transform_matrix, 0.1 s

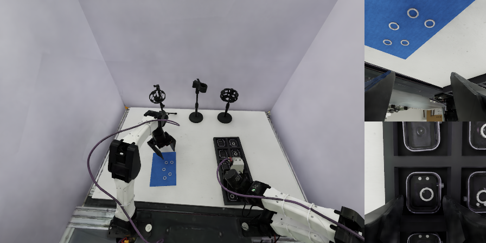R 205 -192 34, 70 -1 -71, -1 -100 1, 48. L 331 145 108, -13 -10 -99, 63 -78 0, 70. Camera -77 43 832, 66 2 -75, 0 -100 -3
right matrix: 0.715 -0.005 0.699 0.205 0.001 -1.000 -0.008 -0.192 0.699 0.006 -0.715 0.034; gripper: 0.048
left matrix: 0.766 0.630 -0.128 0.331 0.622 -0.777 -0.099 0.145 -0.161 -0.004 -0.987 0.108; gripper: 0.070

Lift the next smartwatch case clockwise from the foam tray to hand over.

right matrix: 0.722 -0.004 0.692 0.202 0.012 -1.000 -0.019 -0.194 0.692 0.023 -0.722 0.053; gripper: 0.049
left matrix: 0.766 0.630 -0.130 0.331 0.622 -0.777 -0.098 0.146 -0.163 -0.006 -0.987 0.108
